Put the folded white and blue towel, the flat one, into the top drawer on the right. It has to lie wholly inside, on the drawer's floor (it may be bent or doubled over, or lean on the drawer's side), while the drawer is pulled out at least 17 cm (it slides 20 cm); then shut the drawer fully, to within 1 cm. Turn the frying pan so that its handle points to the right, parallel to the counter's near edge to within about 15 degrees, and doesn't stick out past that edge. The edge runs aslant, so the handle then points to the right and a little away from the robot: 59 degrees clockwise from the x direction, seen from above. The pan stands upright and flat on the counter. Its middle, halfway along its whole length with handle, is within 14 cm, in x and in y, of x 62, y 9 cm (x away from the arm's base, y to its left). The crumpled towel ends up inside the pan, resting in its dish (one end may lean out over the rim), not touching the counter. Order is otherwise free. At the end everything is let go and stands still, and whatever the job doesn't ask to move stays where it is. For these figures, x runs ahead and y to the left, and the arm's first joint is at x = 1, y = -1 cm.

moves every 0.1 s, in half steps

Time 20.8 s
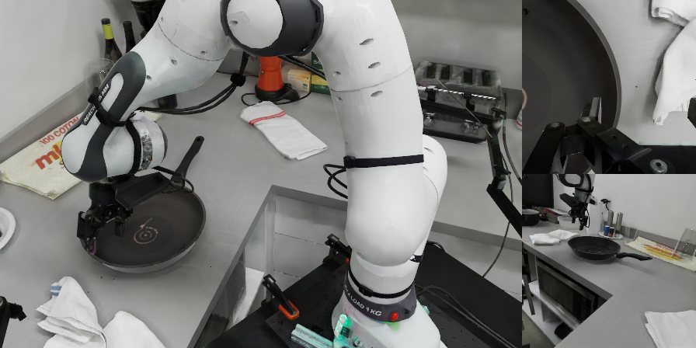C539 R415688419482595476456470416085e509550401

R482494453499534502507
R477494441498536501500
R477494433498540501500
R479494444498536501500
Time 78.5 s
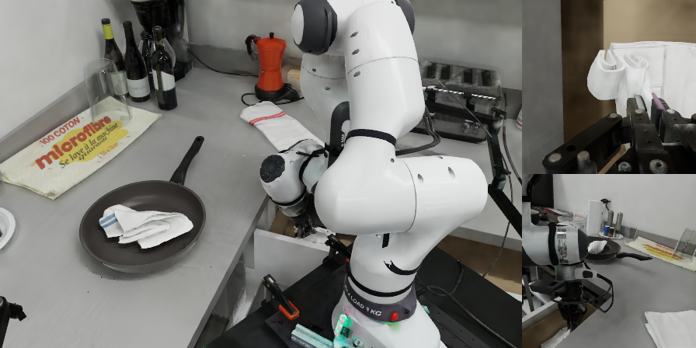C539 R540743487537588529470541414009e542577452

R520544516502502494491
R521540514502502494491
R521540514502502494491
R521538512502502494491
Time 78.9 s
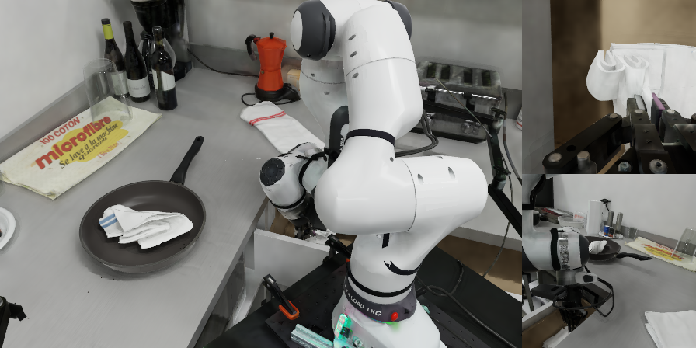C539 R540747488537588529470541414009e542580453

R521538512502502494491
R521534512502502494491
R522528510502502494491
R520524510502502494491
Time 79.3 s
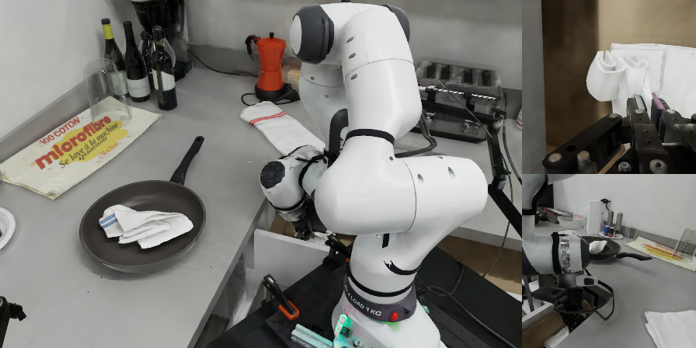C539 R540749488537588529470541414009e542582454

R521520508502502494491
R521518508502500494491
R521518506502500494491
R519516505
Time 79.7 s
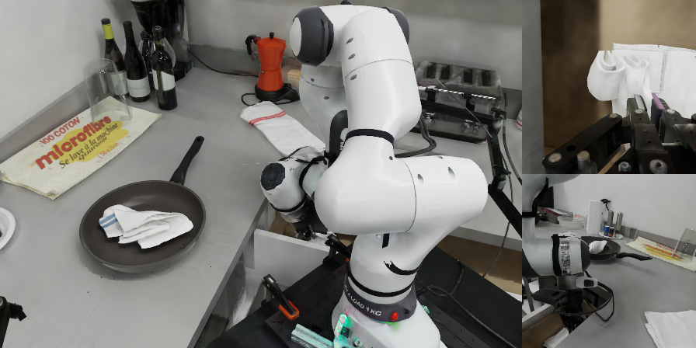C539 R541750489538588529470541414009e542584455

R513512504
R507506504
hold
R499496502
